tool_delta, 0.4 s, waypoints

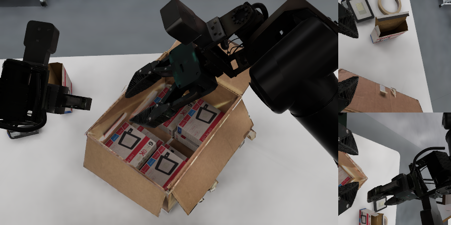R -70 520 294, -78 60 -18, -20 3 98, 50. L -234 644 383, 2 88 47, 99 6 -15, 71. Camera 838, 0 88 48, 100 0 0

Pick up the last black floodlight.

R503482549510506503499 L481461529504501490507
